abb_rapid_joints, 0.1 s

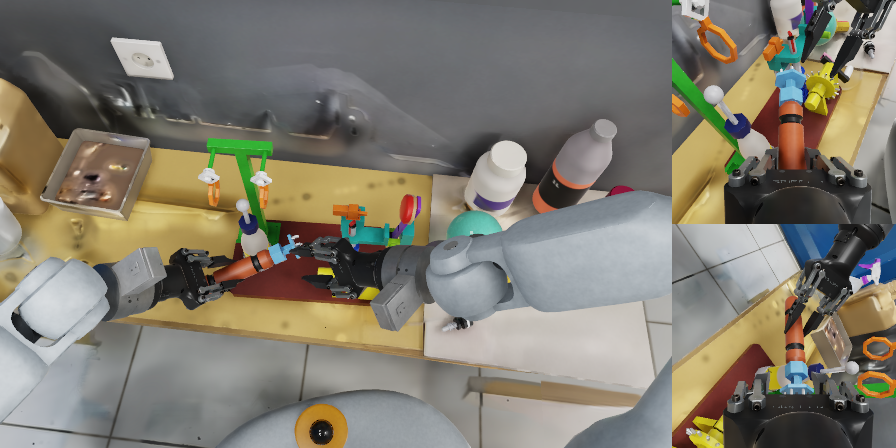R joints -127 -41 59 128 24 -10 10, 420 -24 210, 47 65 -60, 63 23 74, 50. L joints 7 -24 43 -113 -37 26 35, 451 84 168, 27 -63 -72, -96 -18 -21, 32. Camera 84 -4 991, 45 -10 -89, -23 -97 0
T_ROB_R: MoveAbsJ [-126.5,-40.7,59.4,128.4,24.5,-10.4,10.5], vmax, fine, tool0;
T_ROB_R: g_MoveTo 49.9;
T_ROB_L: MoveAbsJ [7.2,-24.2,43.5,-112.7,-37.0,26.5,34.8], vmax, fine, tool0;
T_ROB_L: g_MoveTo 31.7;

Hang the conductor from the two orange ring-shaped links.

T_ROB_R: MoveAbsJ [-122.4,-41.7,62.5,129.0,29.6,-13.9,2.8], vmax, fine, tool0;
T_ROB_R: g_MoveTo 48.8;
T_ROB_L: MoveAbsJ [11.8,-24.4,43.6,-117.8,-37.7,26.4,24.0], vmax, fine, tool0;
T_ROB_L: g_MoveTo 0.0;
